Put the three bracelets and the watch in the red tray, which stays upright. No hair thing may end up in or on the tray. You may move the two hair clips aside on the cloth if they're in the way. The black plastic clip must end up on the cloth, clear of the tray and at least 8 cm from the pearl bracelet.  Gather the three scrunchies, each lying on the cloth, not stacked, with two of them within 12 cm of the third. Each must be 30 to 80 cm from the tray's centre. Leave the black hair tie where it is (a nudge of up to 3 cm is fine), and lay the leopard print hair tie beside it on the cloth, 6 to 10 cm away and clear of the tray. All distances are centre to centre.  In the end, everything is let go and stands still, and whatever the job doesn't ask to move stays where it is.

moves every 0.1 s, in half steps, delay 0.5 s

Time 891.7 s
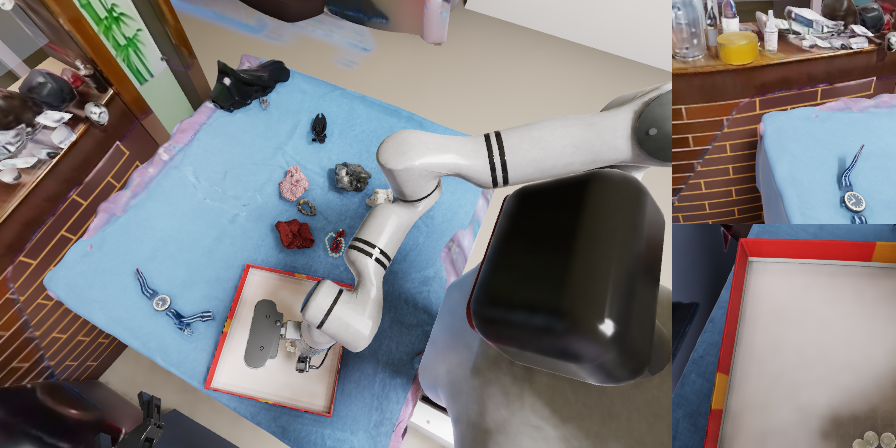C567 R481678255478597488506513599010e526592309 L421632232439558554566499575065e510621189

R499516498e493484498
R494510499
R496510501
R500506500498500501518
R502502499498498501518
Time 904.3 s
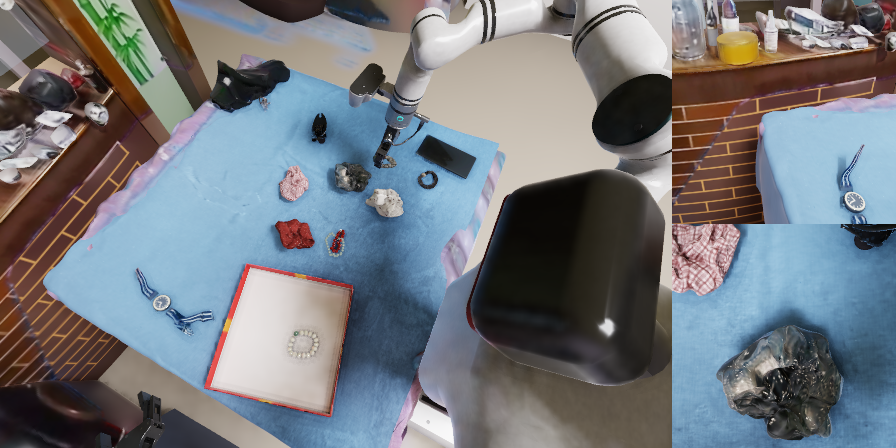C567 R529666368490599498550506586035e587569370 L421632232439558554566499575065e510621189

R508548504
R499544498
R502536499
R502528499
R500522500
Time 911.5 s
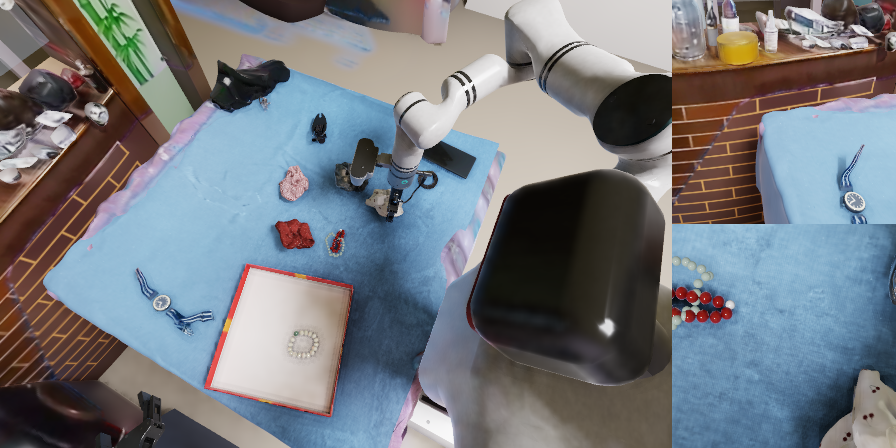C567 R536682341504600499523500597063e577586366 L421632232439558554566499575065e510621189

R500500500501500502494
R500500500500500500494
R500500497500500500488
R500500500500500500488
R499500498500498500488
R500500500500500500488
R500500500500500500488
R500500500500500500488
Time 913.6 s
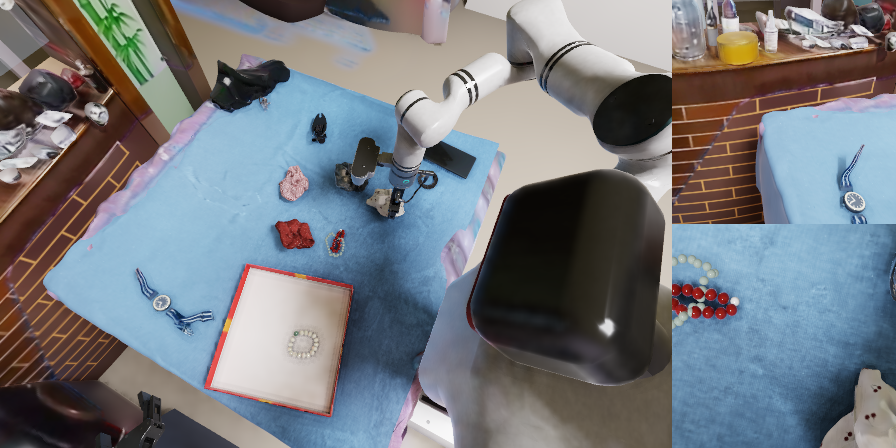C567 R537681341504600499523500597044e578586366 L421632232439558554566499575065e510621189

R428492500500474500500e438510483
R436500497500476500500e443516480
R432500495500476500500
R429502497500474500500
R433502497500476500500
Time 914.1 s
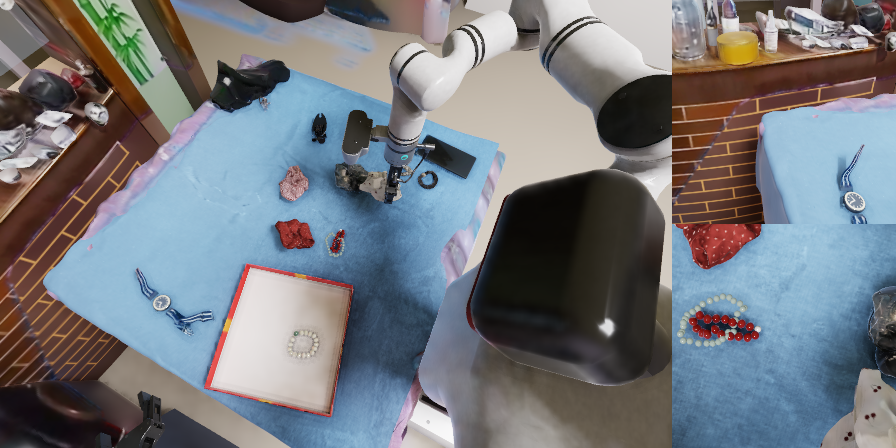C567 R529660342503600500514500599044e571574368 L421632232439558554566499575065e510621189

R433502497500476500500
R429502497498474501500
R435504496498478501500
R445524496500482500500
R449544495500482500500
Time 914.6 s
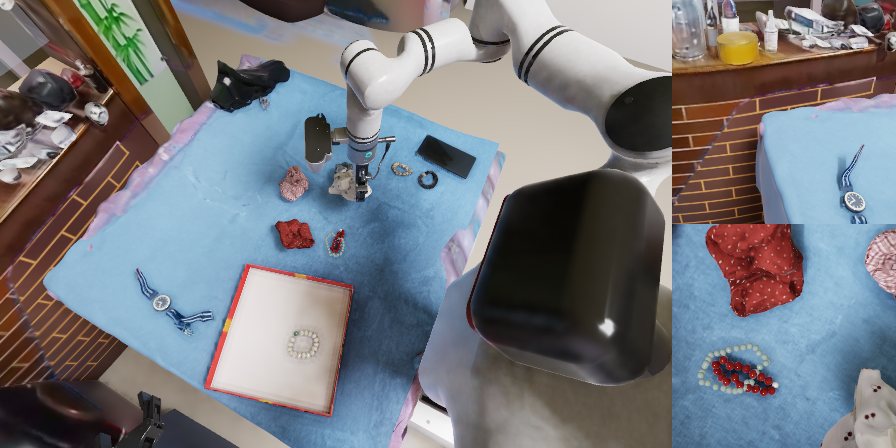C567 R512660343504600501490500600044e556575363 L421632232439558554566499575065e510621189

R464540494500486500500
R482542493
R495546496
R500546497
R502538499
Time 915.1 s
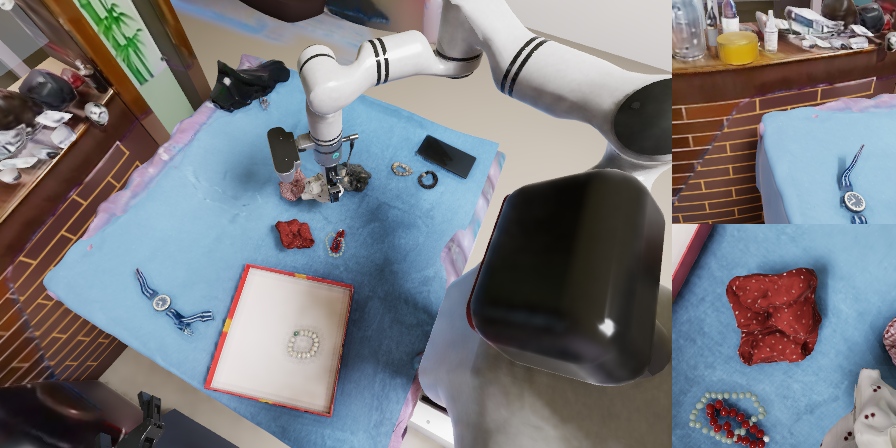C567 R497662343503600501472500596044e544576356 L421632232439558554566499575065e510621189

R502530499
R502524499
R502520499
R502518499
R500516500
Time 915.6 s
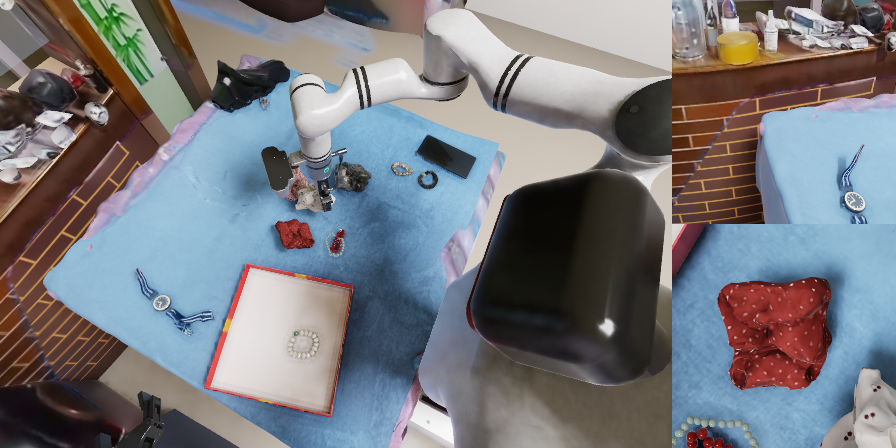C567 R492674343503600502466500594044e540582350 L421632232439558554566499575065e510621189

R500516500
R500516500
R502512499
R502506499500500500517
R500504500500500500517
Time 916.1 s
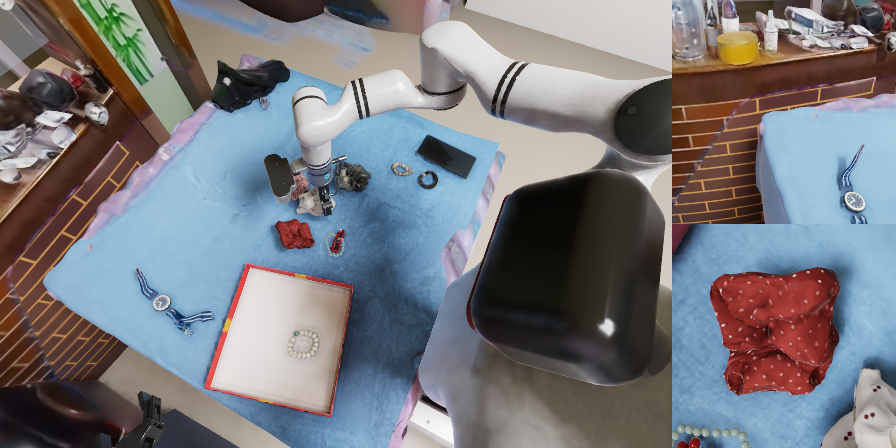C567 R492679342503600501466500594044e540585349 L421632232439558554566499575065e510621189

R500502500500500500512
hold
hold
hold
hold
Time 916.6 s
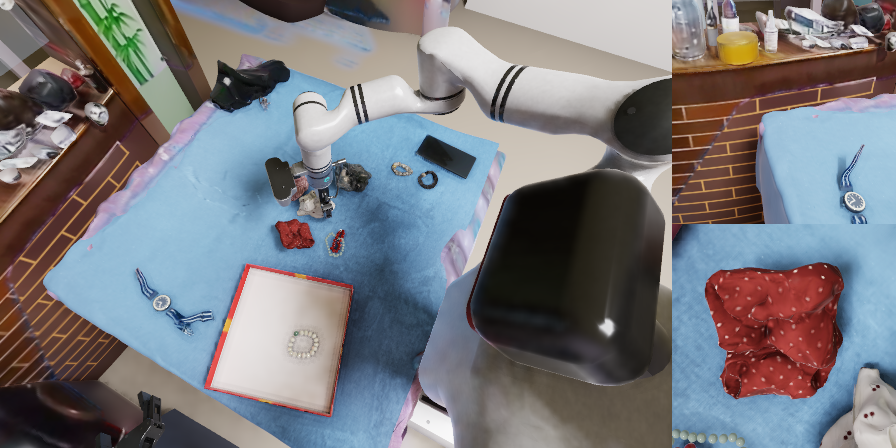C567 R492682342503600501466500594052e540586348 L421632232439558554566499575065e510621189

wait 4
R503460498
R505420496
R508428497500488500500
R514454492501476502500
R519476489498468501500
R517486493498464501500
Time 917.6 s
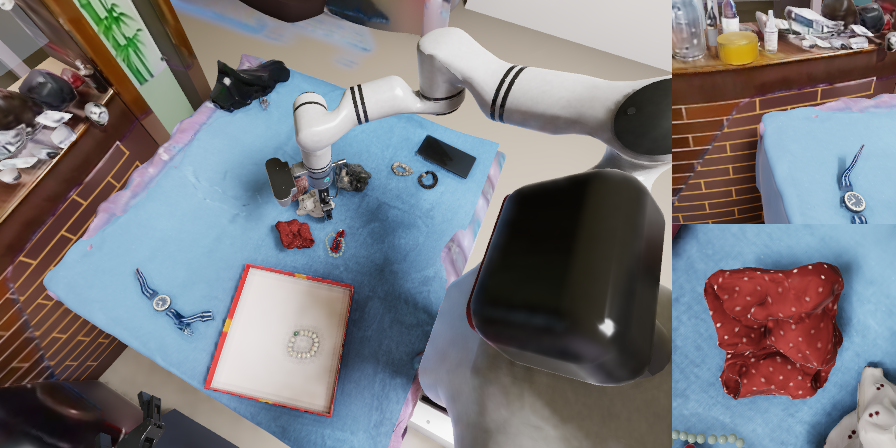C567 R492681342503600501466500594059e540585348 L421632232439558554566499575065e510621189

R519490491500464500494
R519492489500464500494
R522494489500464500488
R523496488498464501489
R522498486498464501493
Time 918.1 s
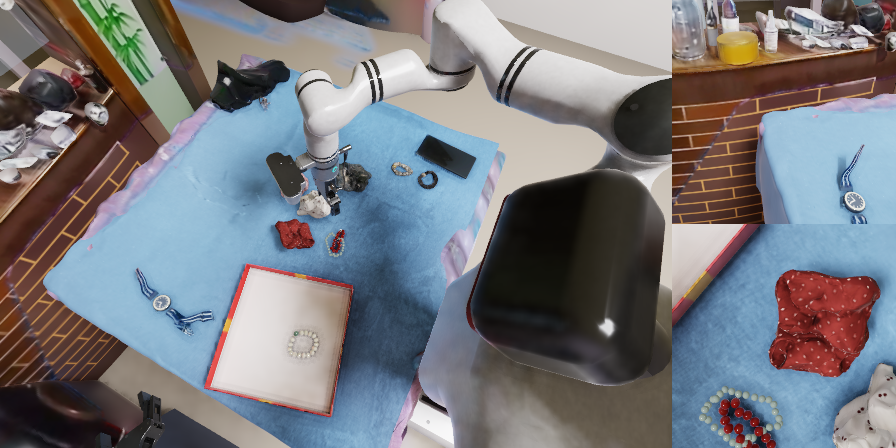C567 R495668339502600501448500585059e543579354 L421632232439558554566499575065e510621189

R521498487500466500500
R512498493500478500500
R509498496500482500500e510508503
R511500495500480500500e511510505
R513500491498480501500
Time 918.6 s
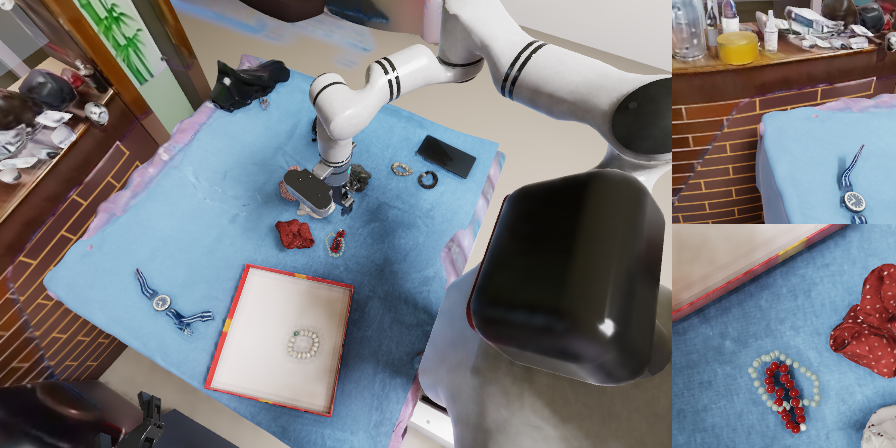C567 R500667335501600501422500562046e546578357 L421632232439558554566499575065e510621189

R511500495498486501500
R509498496500486500500
R510498493500482500500
R508498494500484500500
R504500499500494500500
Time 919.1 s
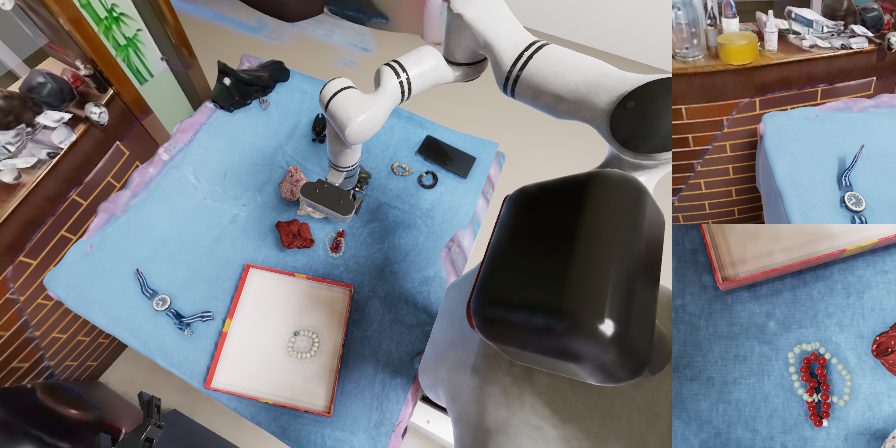C567 R504667333500600501410500543045e548579358 L421632232439558554566499575065e510621189

hold
hold
hold
hold
R497512485
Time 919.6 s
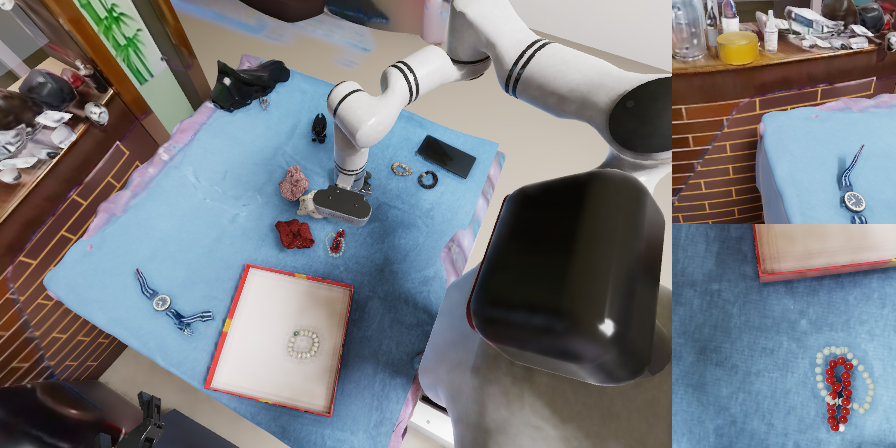C567 R506667331500600500405500530045e550579359 L421632232439558554566499575065e510621189

R492524469
R485536452
R482542449
R488534457
R493534473
R495536486
R497532490
R499526491
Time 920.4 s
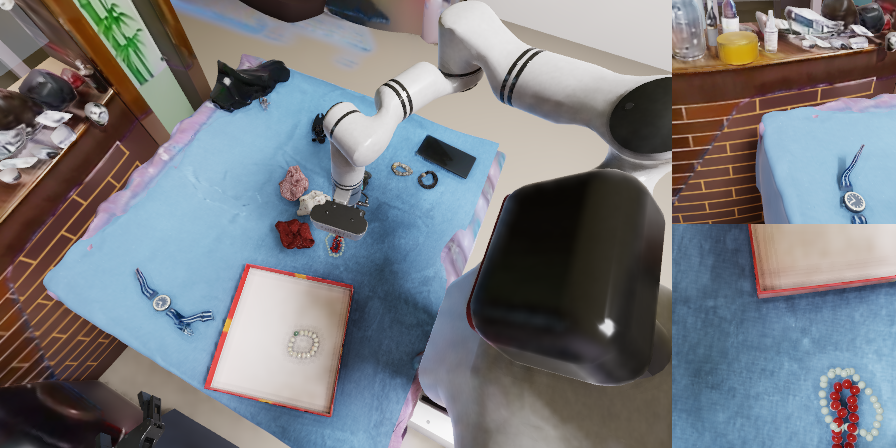C567 R504672325500600500405500531045e547583355 L421632232439558554566499575065e510621189

R498520494
R499518496
R500516497
R502516499
R502514499
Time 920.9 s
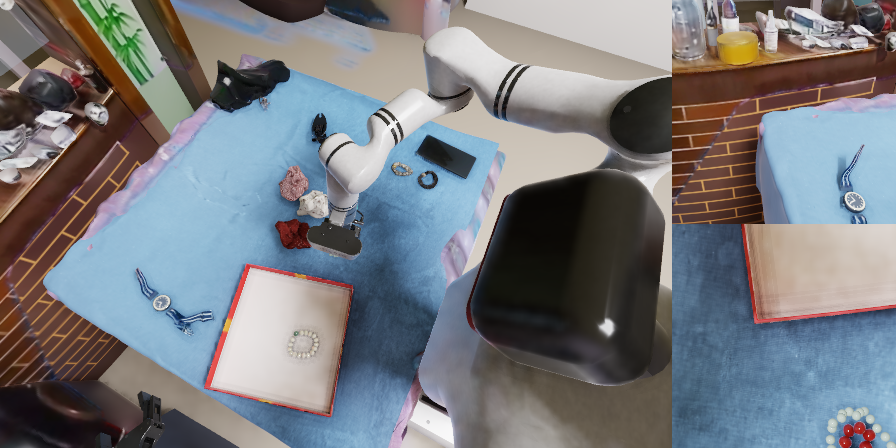C567 R503681320500600500405500530045e544588351 L421632232439558554566499575065e510621189

R499514498
R499512498
R502506499
hold
hold
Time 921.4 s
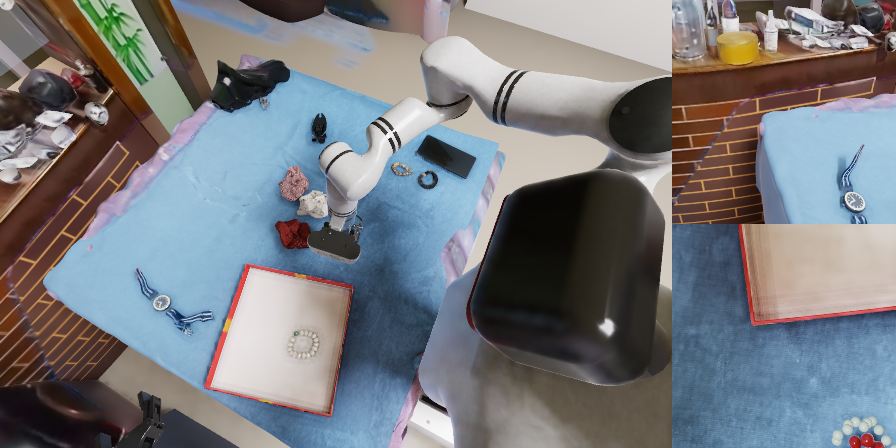C567 R503685319500600500405500530045e544590349 L421632232439558554566499575065e510621189

hold
hold
R500500500500498500494
R499500498500498500494
R499500498500500500488
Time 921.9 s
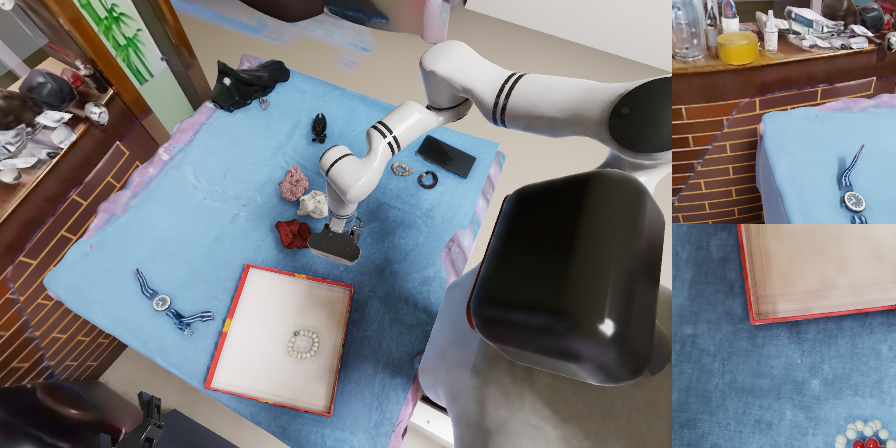C567 R503687319500600500405500530045e544591349 L421632232439558554566499575065e510621189

R500500500500500500488
R500500500500500500488
R498500501500500500488
R498500501500500500488
R500500500500500500488
R500500500500500500494
R500500500500500500494
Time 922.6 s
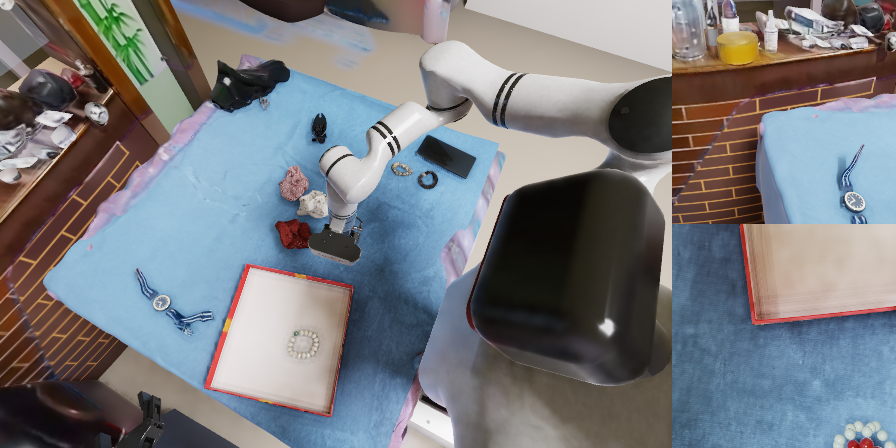C567 R503687319500600500405500530031e544591349 L421632232439558554566499575065e510621189

R500500500500500500494
R500500500500500500504
hold
hold
R500472500
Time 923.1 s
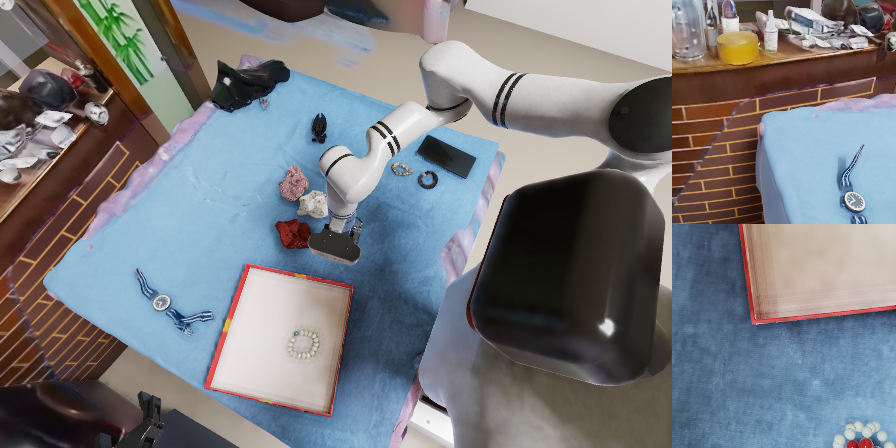C567 R503687319500600500405500530029e544591349 L421632232439558554566499575065e510621189

R500446500
R492420493
R492408486501502502500
R488436477501518502500
R488470474502532499500
R488490459499534498500
R483496450500534500500
R483500450500534500500
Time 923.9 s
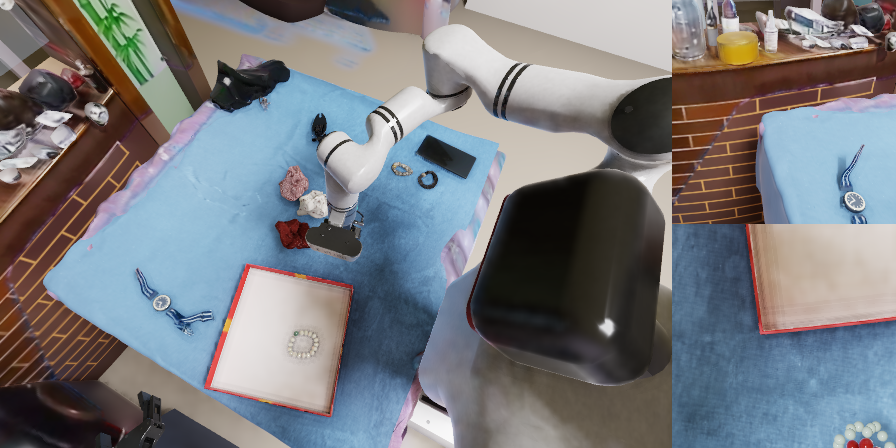C567 R502675317500600500405500531029e542586350 L421632232439558554566499575065e510621189

R481500447500534500500
R482502449500536500500
R483502446500534500500e479518454
R484500447500534500500e480518453
R486502446499534498500
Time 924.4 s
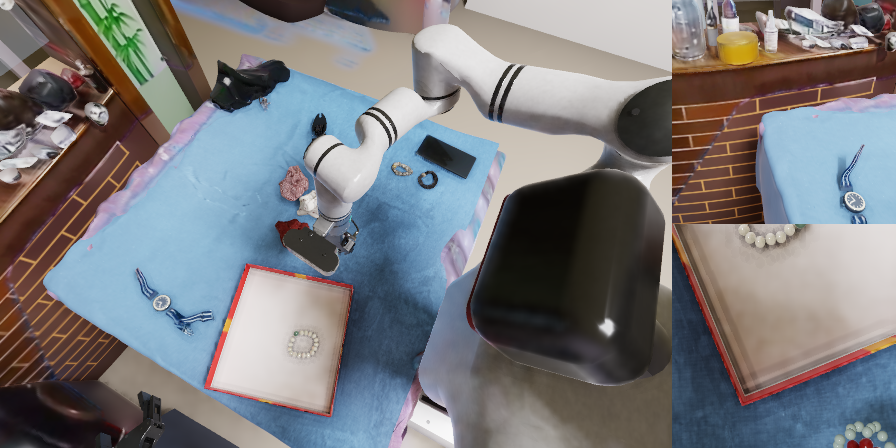C567 R498668309500600500418500558029e536584345 L421632232439558554566499575065e510621189

R484502447499534498500
R484502447500534500500
R484502445500534500500
R484502447500534500500
R486508453500534500500
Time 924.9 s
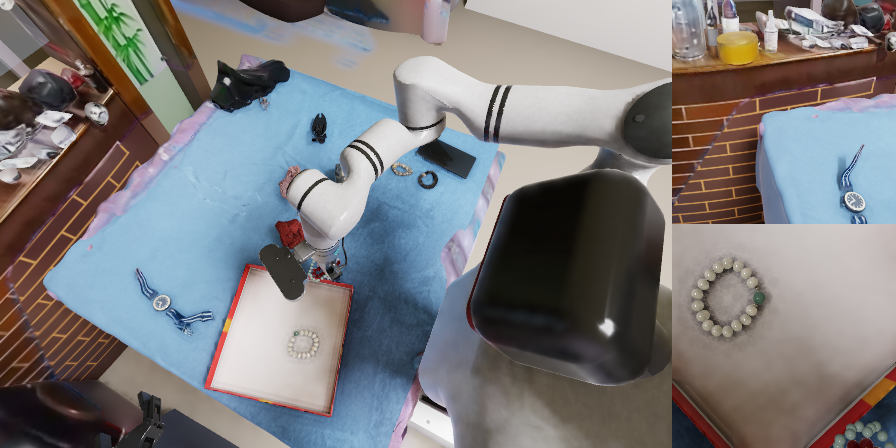C567 R494669296500600500443500582029e530587333 L421632232439558554566499575065e510621189

R487514458500534500500
R491530467500522500500
R495540476498508501500e496502478
R499540486e497498485
R496528488
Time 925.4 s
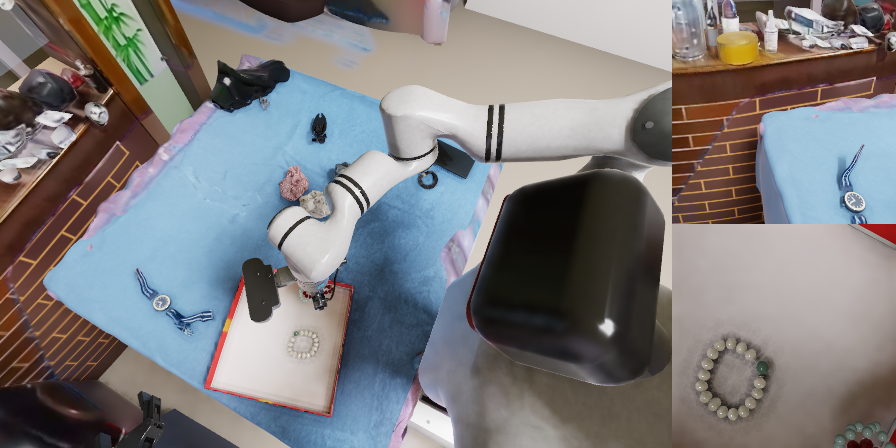C567 R489669283500600500474500597029e525587321 L421632232439558554566499575065e510621189

R497518492
R501516494
R499516498
R502516499
R502516499e496492495
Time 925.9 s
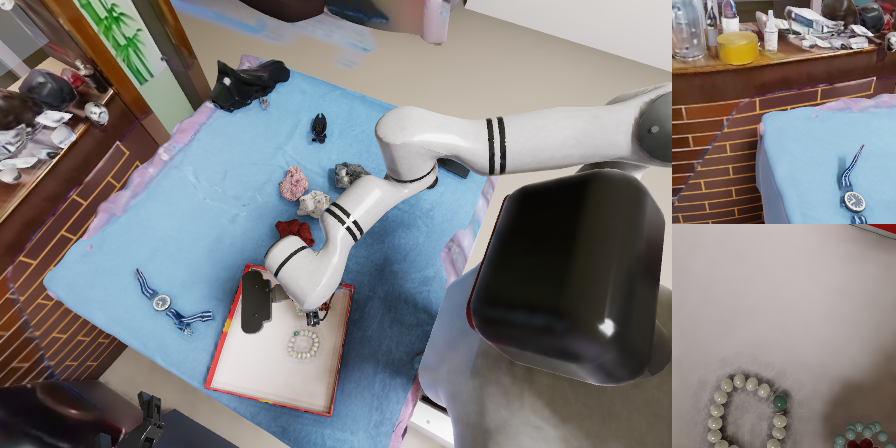C567 R487677277500600500488500599029e524588314 L421632232439558554566499575065e510621189

R502516499e496490495
R497512500
R498510501
R502506499500502500514
R502502499500502500510
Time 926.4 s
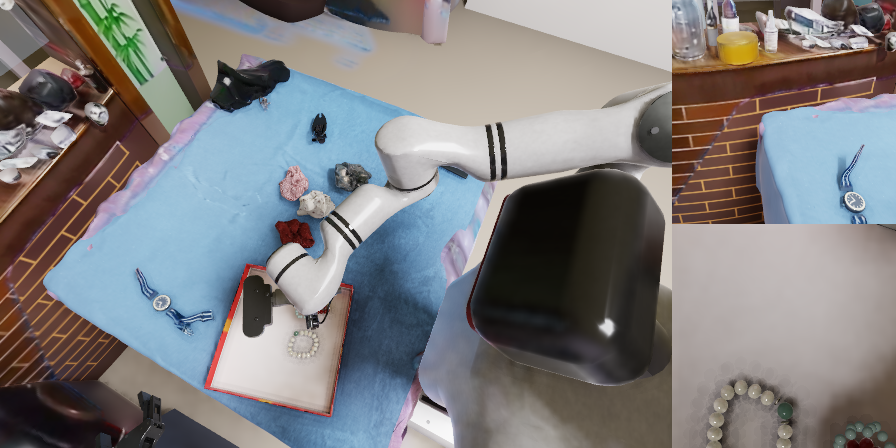C567 R487681277500600500488500599029e525589312 L421632232439558554566499575065e510621189

R500500500500500500506
hold
hold
hold
hold
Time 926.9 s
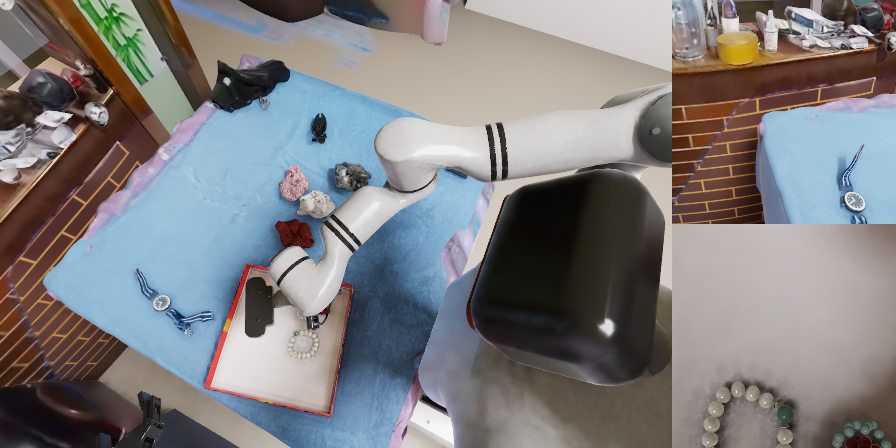C567 R487684277500600500488500599031e524588311 L421632232439558554566499575065e510621189

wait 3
R500462500
R501424502
R490420517501508502526
R486436532502518503526
R488458534501528504517
R491476529501534504500
R491488531501536504500
R491490531501536504500
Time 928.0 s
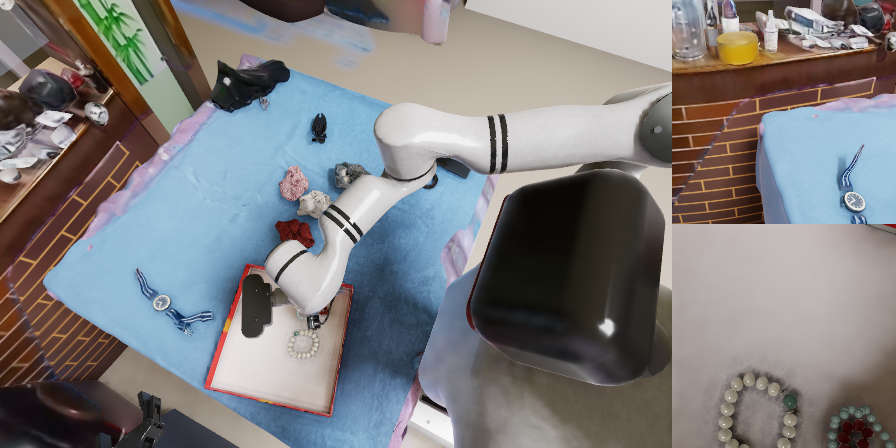C567 R487675276500600499489501599042e523585314 L421632232439558554566499575065e510621189

R490492537501536504500e504490529
R490492537501536504500e506490528
R487492537502536506500
R489494535502536506500
R490494537499536506500
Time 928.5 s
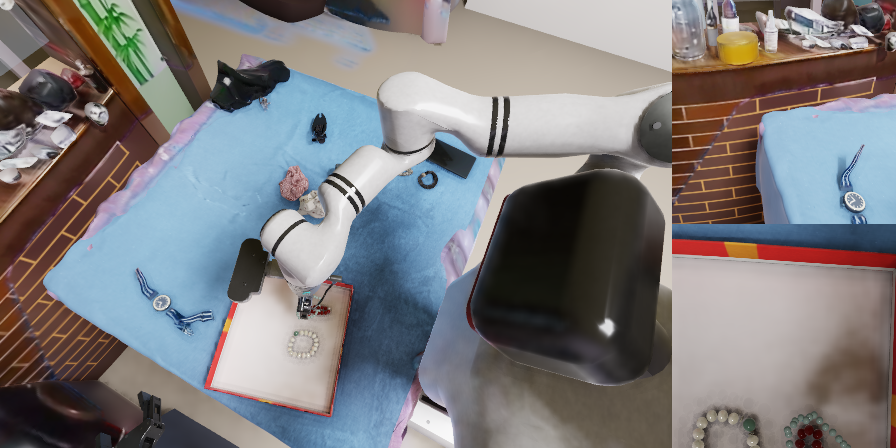C567 R485667283496600501517500599063e523581321 L421632232439558554566499575065e510621189

R491494539499536506500
R491492539501536504500
R490492537501536504500
R489494535502536506500
R490494534501534504500
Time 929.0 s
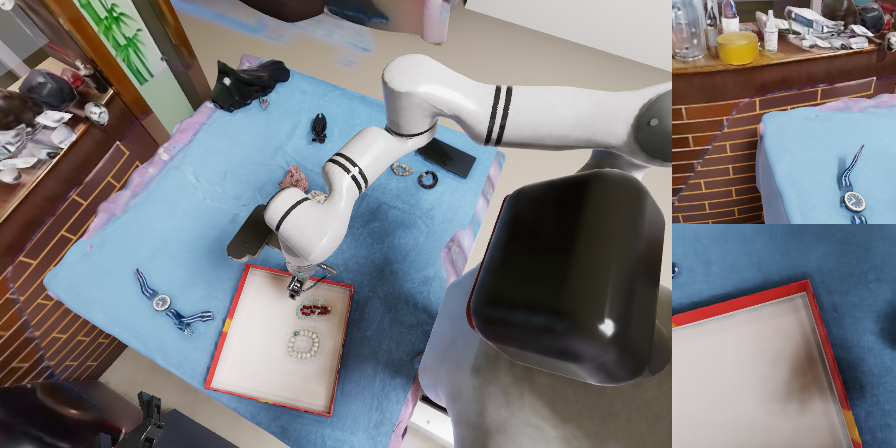C567 R482665292492600503549501587063e525580327 L421632232439558554566499575065e510621189

R494496522501520502500
R495496521501518502500
R495496521500520503500
R495496521500518503500
R496496518501516502500
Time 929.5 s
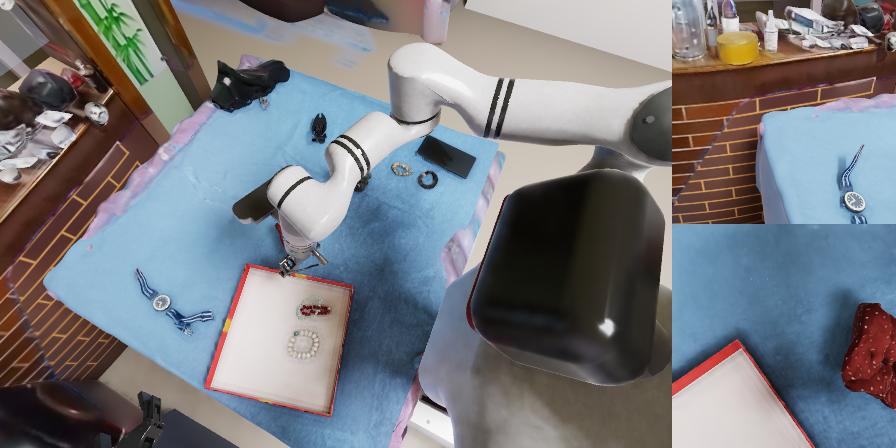C567 R480664300489599506575504566063e526580332 L421632232439558554566499575065e510621189

R496496515501516502500
R495496516502516503500
R495496516502516503500
R497498512501510502500
R499498506
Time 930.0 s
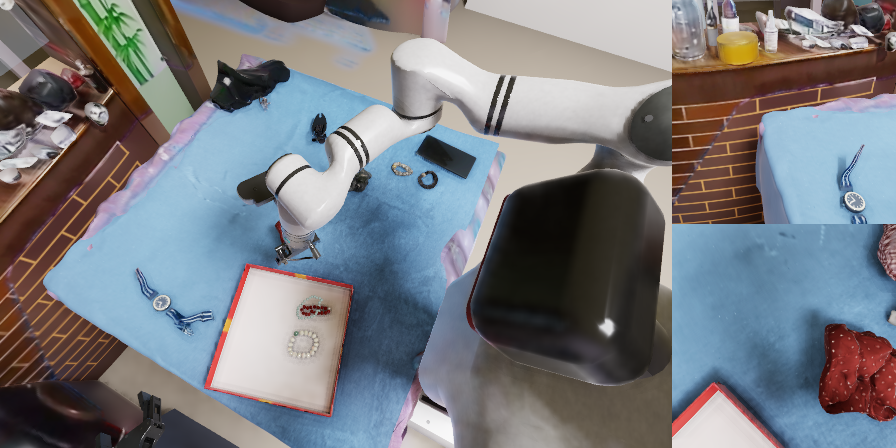C567 R479663305489599508585506553063e527580334 L421632232439558554566499575065e510621189

R501498504
R500500503
hold
hold
hold
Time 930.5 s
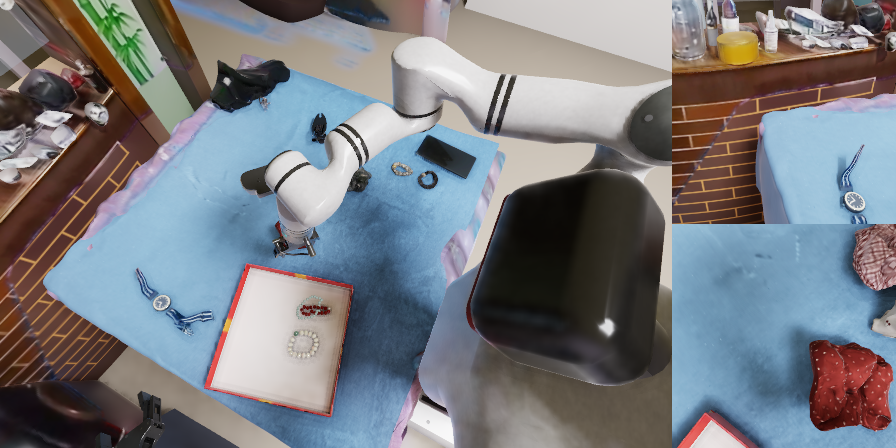C567 R478663308488599510590507543063e527579334 L421632232439558554566499575065e510621189

hold
R493508520496500498500
R485516538493500498500
R479524553493504498500
R477528554493502498500
R482524543493502498500
R489530525
R491536511
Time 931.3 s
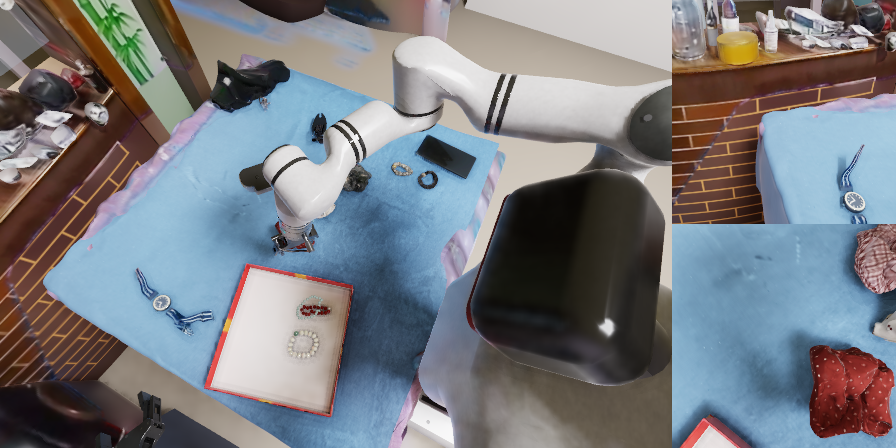C567 R477664311489599509590507543063e528580335 L421632232439558554566499575065e510621189

R495536506
R495528506
R496520505
R498518501
R497516500
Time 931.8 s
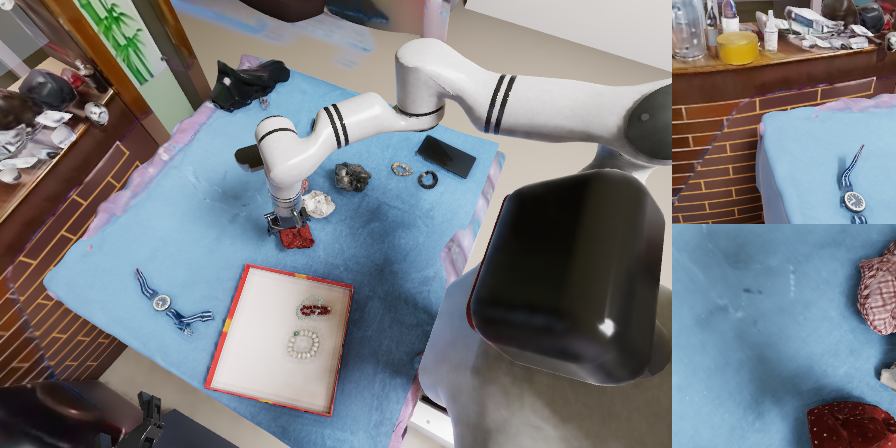C567 R472671322490599504591507542063e529582336 L421632232439558554566499575065e510621189

R499516498
R499516498
R499516498
R500512500
R499506498
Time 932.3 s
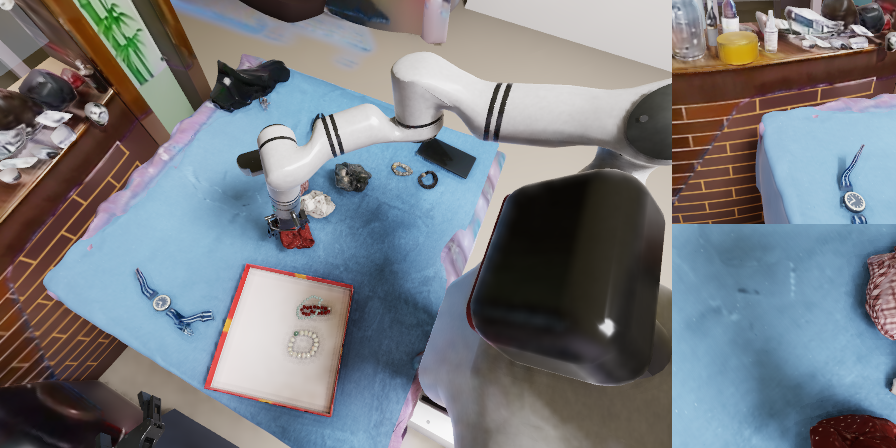C567 R471677323491599504591507541063e529584333 L421632232439558554566499575065e510621189

hold
hold
hold
hold
R500500500500500500494
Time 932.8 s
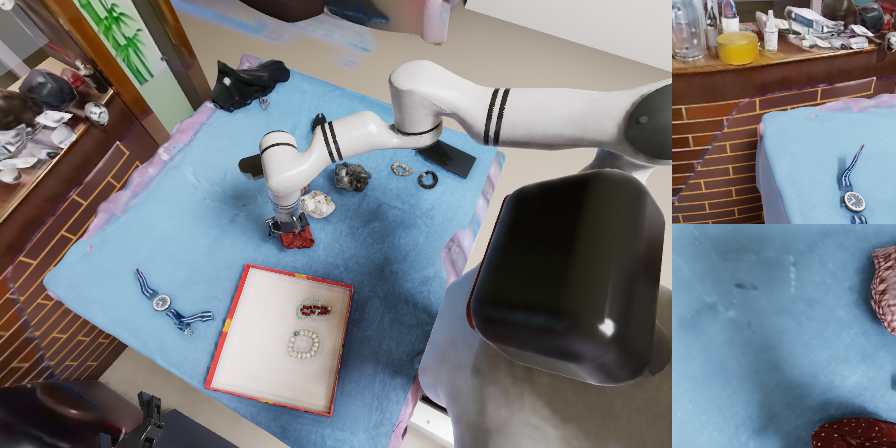C567 R471680323491599504591507541063e528586331 L421632232439558554566499575065e510621189

R500500500499500498494
R500500500500500500488
R499500498498500501488
R501502502500500500488
R501500504500502500488
R500500500500500500488
R500500500500500500488
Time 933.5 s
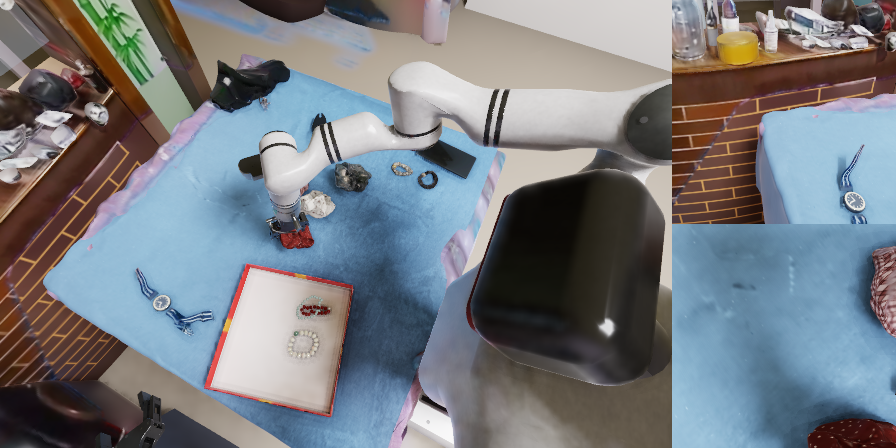C567 R471680324491600504591506542059e528586331 L421632232439558554566499575065e510621189

R500500500500500500488
R500500500500500500488
R500500500500500500488
R500500500500500500494
R500500500500500500494
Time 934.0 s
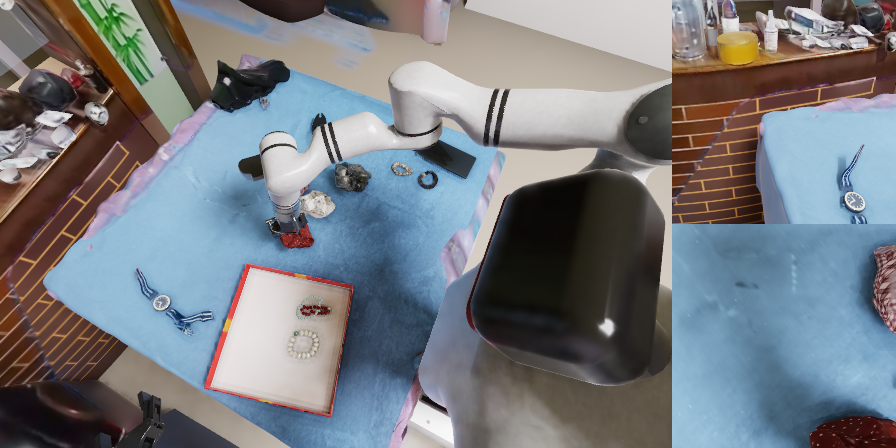C567 R471680323491599504591507542037e528586331 L421632232439558554566499575065e510621189

R500500500500500500494
R500500500500500500504
hold
hold
R500474500
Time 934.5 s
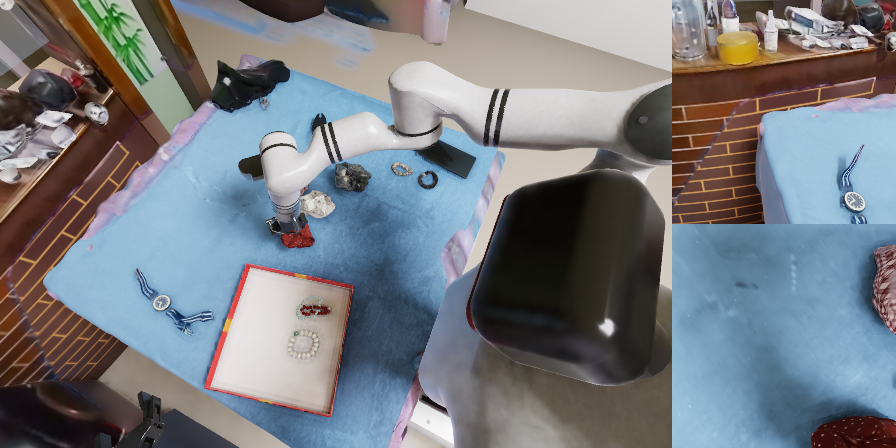C567 R471680323491599504591507542034e528585331 L421632232439558554566499575065e510621189

R500450500
R498420504
R501402504
R519414513500490500500
R541436519500480500500
R560470525500476500500
R567492528500472500500
R556502523502480499500
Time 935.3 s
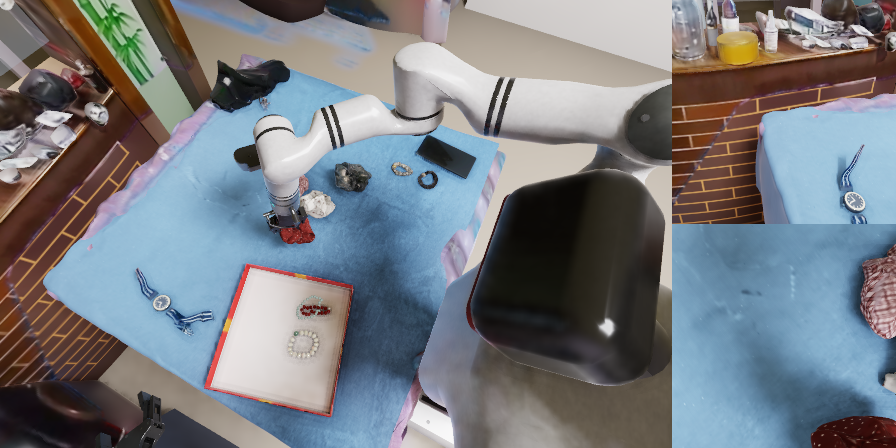C567 R472669323491600503591507542034e529581336 L421632232439558554566499575065e510621189

R554502523502482499500
R563502521500474500500
R555502522500480500500e552514537
R555502522500480500500e552514534
R563504521500474500500
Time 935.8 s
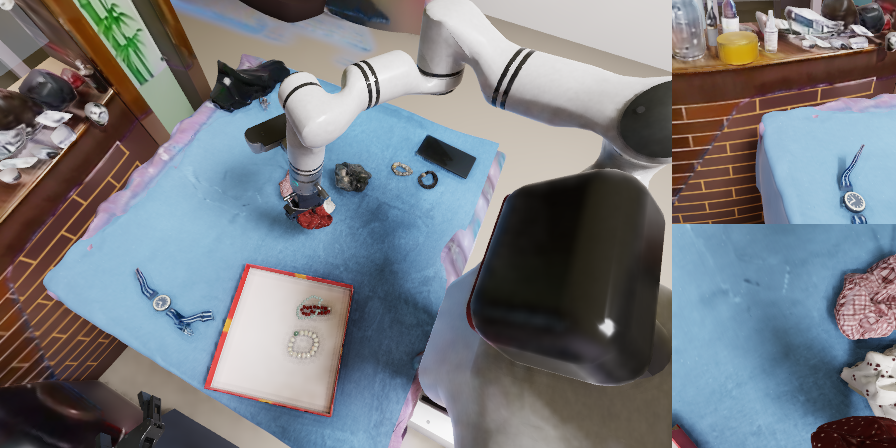C567 R483658326490600501580507559034e538577350 L421632232439558554566499575065e510621189

R555506522500480500500
R542524517500486500500
R539546513500484500500
R533538511500488500500
R514538505
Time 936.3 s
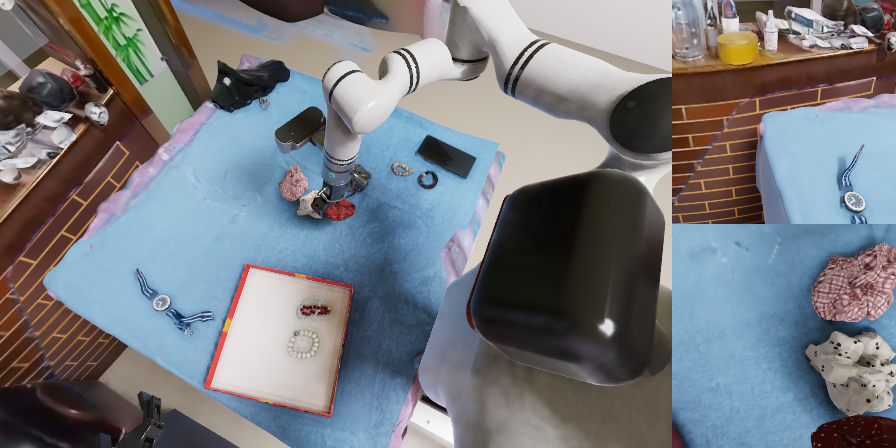C567 R498658330490600499565507576034e550579359 L421632232439558554566499575065e510621189

R501544502
R503544498
R499534496
R500528497
R500522497
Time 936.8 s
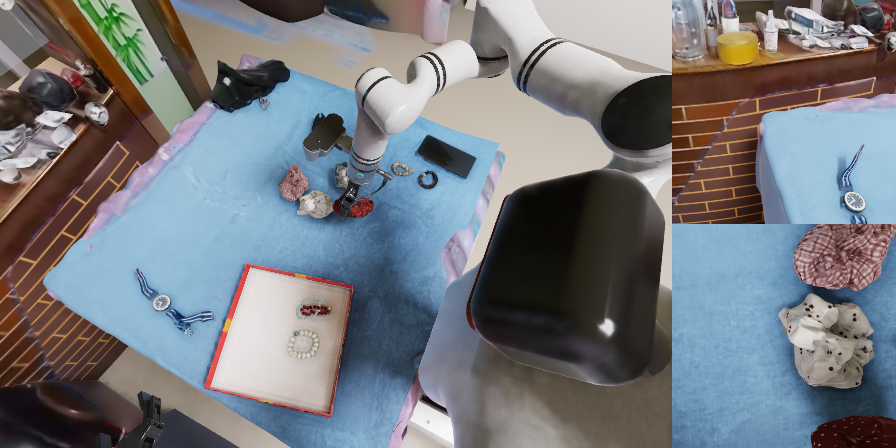C567 R508666334490600498554507584034e560582363 L421632232439558554566499575065e510621189

R500518497
R499516498
R500516500
R500516500
R500516497
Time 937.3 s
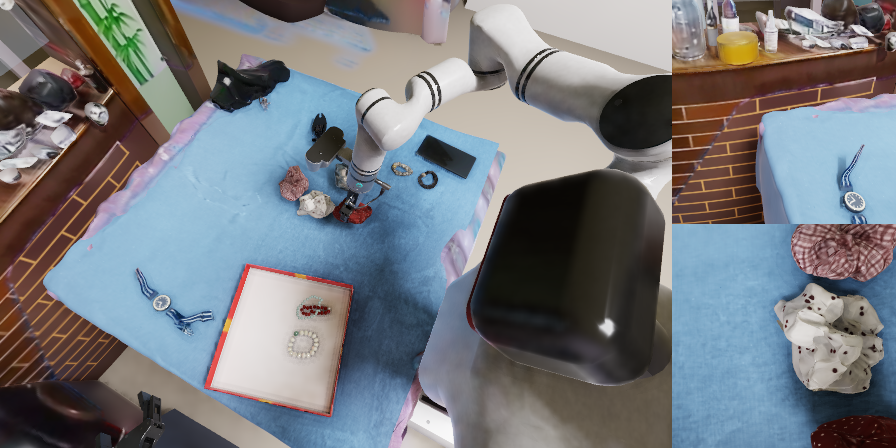C567 R508675334490599498554507584034e561587362 L421632232439558554566499575065e510621189

R500510497
R500504497500500500519
R500502500500500500519
R500502500500500500513
hold
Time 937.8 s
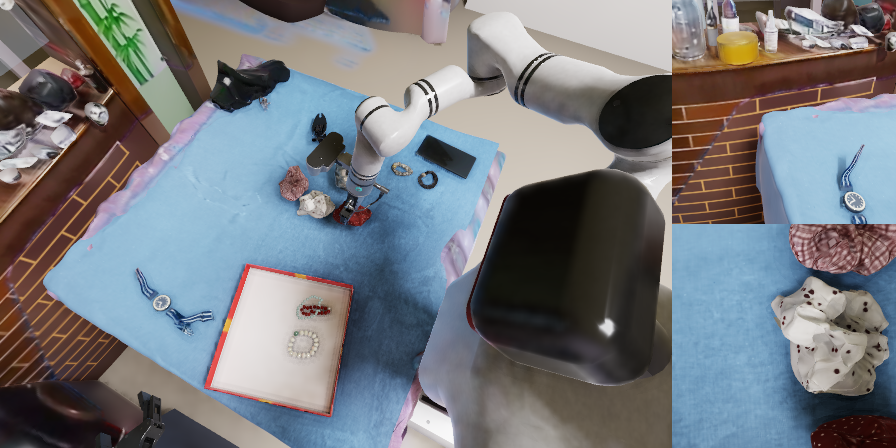C567 R508678334490599498554507584034e562589361 L421632232439558554566499575065e510621189

hold
hold
hold
hold
hold
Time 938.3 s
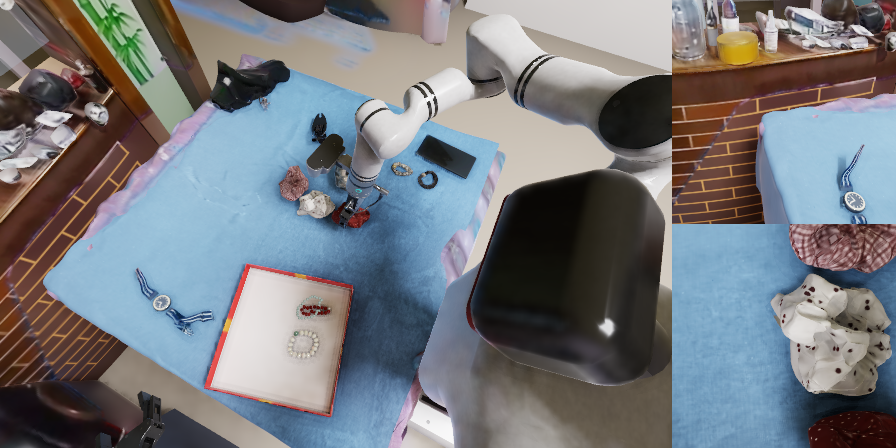C567 R508680334490599498554507584051e562589361 L421632232439558554566499575065e510621189

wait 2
R503470500
R506440501
R502440506
R508442511506500501500 L505520514498498497500
R514434512508502501500 L507538527495496494500e519508509
R512428513508500501500 L512544536495496494500e521508509
R515438517508500501512 L511548532494494495500
R516446515511500502512e503478508 L513556538494494492500
R518452514511500502508e501482504 L513556542494494492500
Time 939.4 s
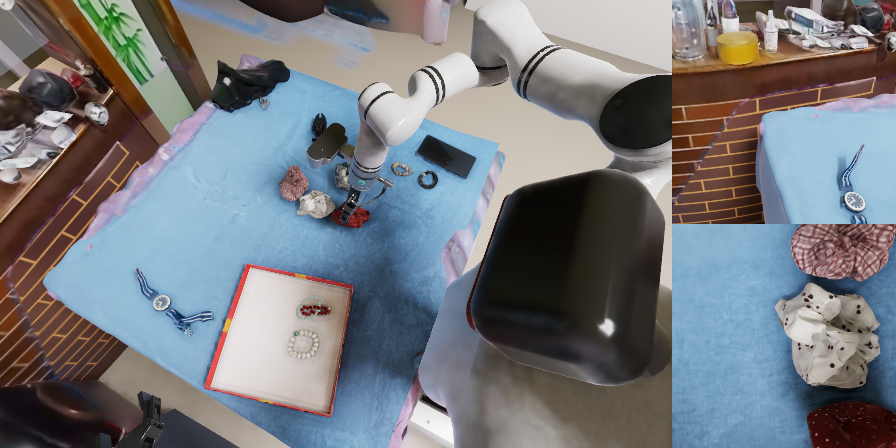C567 R509670334490600498554507584051e562585363 L421633233439558554566500575065e510621190

R508472507 L513556545494494492477e515506511
R502490506 L515558544496494491477e511502502
L511558532492494493486
L512558533491492491500
L513552542494496492500e499502513
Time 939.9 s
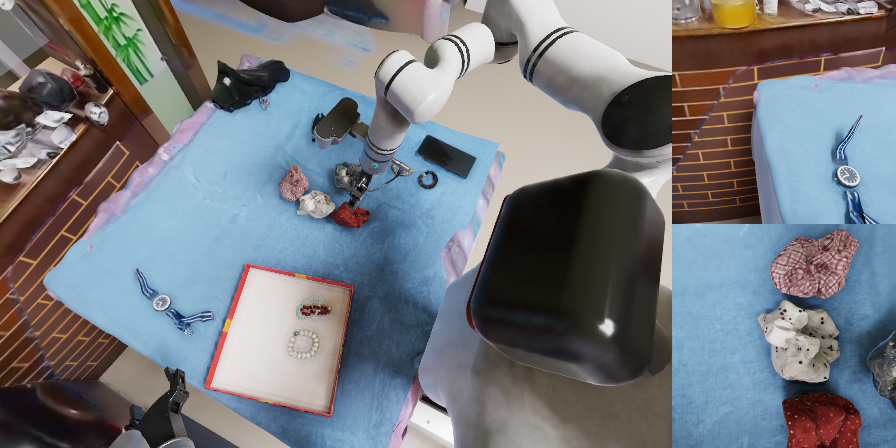C567 R514655337489599506555501583062e562577366 L424646241440565547562500578065e515624195

L510542537497496492500e493498498
L504534519495496496500
L501516509
L505514514499500498500e487496485
L502518513498498497500e481494477
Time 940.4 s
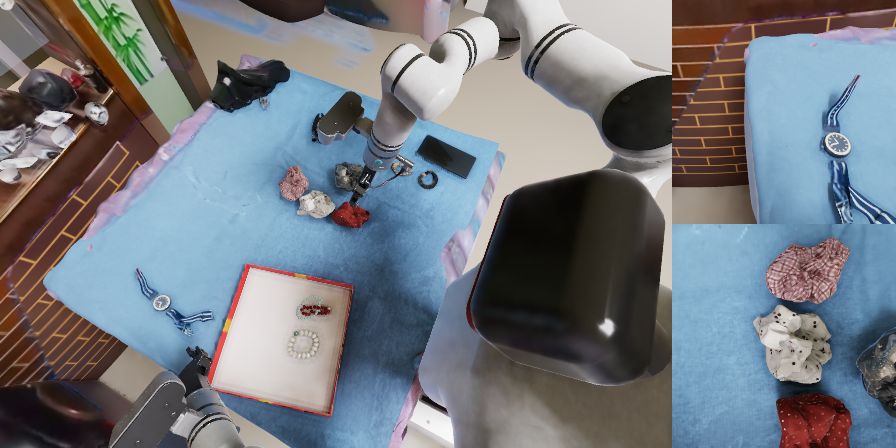C567 R514653337489599507555500584063e562576366 L428660252443572540557499582043e518625201

L502520506
L499514506
L501512509499498498500e482494486
L504514509e476492480
L498510504496500501500
